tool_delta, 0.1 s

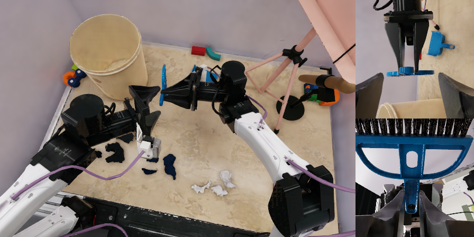R -32 496 246, -98 9 16, -1 86 -52, 18. L -57 477 209, 86 29 41, -5 86 -51, 75. Camera 755, 0 94 33, 100 0 0

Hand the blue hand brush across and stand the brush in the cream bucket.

R500500500500500500482 L503494508502500498501
